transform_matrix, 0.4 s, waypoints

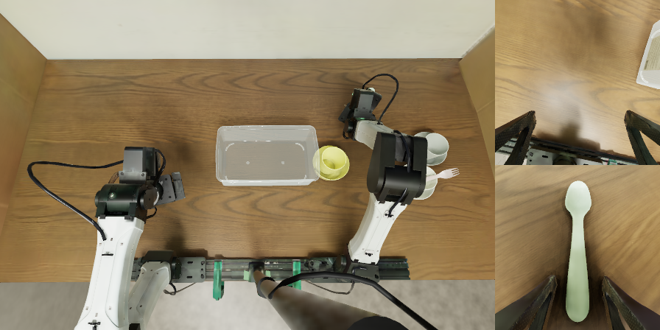R 520 -365 14, 56 -37 -74, -55 -84 0, 48. L 206 261 181, 31 8 -95, 24 -97 0, 92. Camera 32 31 911, 32 0 -95, 0 -100 0
right matrix: 0.621 -0.546 0.562 0.520 -0.404 -0.838 -0.368 -0.365 0.672 0.002 -0.740 0.014; gripper: 0.048
left matrix: 0.920 0.237 0.313 0.206 0.225 -0.971 0.076 0.261 0.322 0.000 -0.947 0.181; gripper: 0.092

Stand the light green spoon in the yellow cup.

right matrix: 0.627 -0.542 0.559 0.519 -0.399 -0.840 -0.366 -0.365 0.669 0.007 -0.744 0.013; gripper: 0.007
left matrix: 0.920 0.237 0.312 0.206 0.225 -0.971 0.077 0.261 0.321 0.000 -0.947 0.181; gripper: 0.093
